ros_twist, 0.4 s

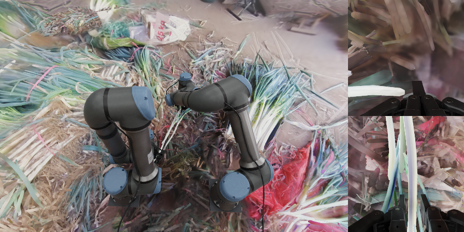R 613 -14 105, -18 9 -98, 46 89 0, 22. L 190 161 86, -19 0 -98, -89 42 17, 1. Camera -196 -19 1244, 55 4 -83, 5 -100 -1

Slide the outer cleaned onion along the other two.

right_twist: {linear: {x: 0.000, y: 0.000, z: -0.009}, angular: {x: 0.00, y: 0.00, z: 0.00}}
right_gripper: {position: 0.022}
left_twist: {linear: {x: 0.000, y: 0.001, z: -0.008}, angular: {x: 0.00, y: 0.00, z: 0.00}}
left_gripper: {position: 0.000}
